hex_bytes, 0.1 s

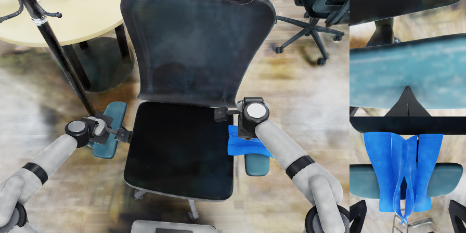R 260 786 388, 18 98 1, 9 -3 100, 89. L -259 895 404, -1 99 17, -30 15 -94, 0. Camera 1123, 1 88 48, 100 -1 0

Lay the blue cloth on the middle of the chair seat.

7FC7FE8068008008000018008067FF800800800FFF
